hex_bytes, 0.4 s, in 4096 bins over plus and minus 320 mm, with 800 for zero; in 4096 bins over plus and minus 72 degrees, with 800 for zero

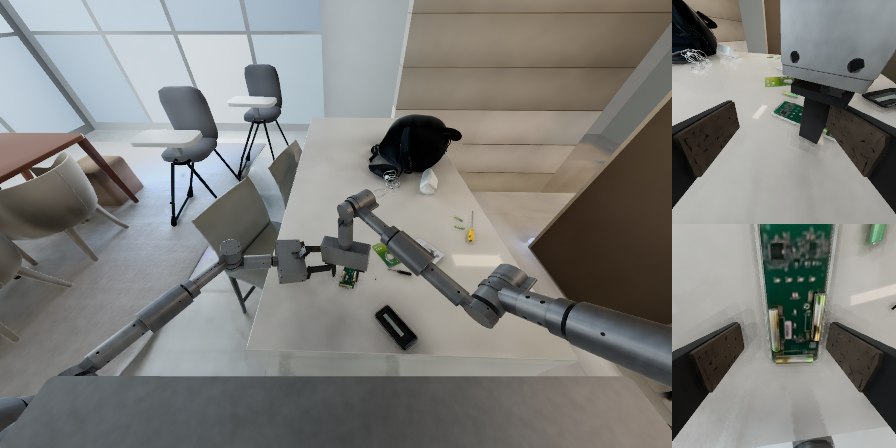R 32 692 445, 3 100 0, 96 -3 -28, 75. L -44 647 483, 92 28 27, 29 -1 -96, 77. Base. Camera 718, 0 70 71, 100 0 0

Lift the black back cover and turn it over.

8057F87C580B8007F501280E7F77FB7FC800805000800800800
